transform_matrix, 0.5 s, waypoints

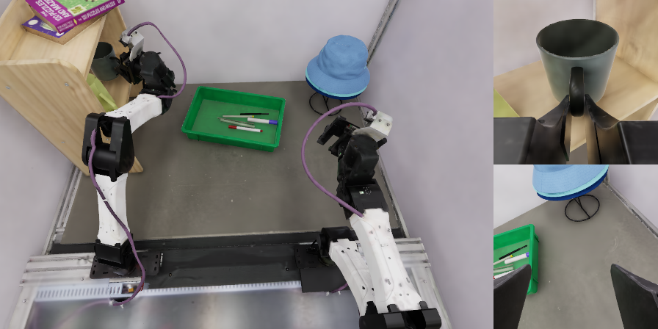R 282 -342 262, 94 -31 -17, -34 -89 -29, 86. L 560 332 285, 45 89 8, 89 -45 -4, 11. Camera -164 -40 861, 51 -3 -86, -5 -100 1
right matrix: 0.065 -0.344 0.937 0.282 -0.332 -0.893 -0.305 -0.342 0.941 -0.291 -0.173 0.262; gripper: 0.086
left matrix: 0.000 0.891 0.455 0.560 -0.093 -0.453 0.887 0.332 0.996 -0.042 0.083 0.285; gripper: 0.011

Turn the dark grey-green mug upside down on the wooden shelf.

right matrix: 0.064 -0.344 0.937 0.282 -0.332 -0.893 -0.305 -0.342 0.941 -0.291 -0.171 0.262
left matrix: -0.022 0.880 0.474 0.554 -0.087 -0.474 0.876 0.323 0.996 -0.022 0.087 0.293; gripper: 0.000
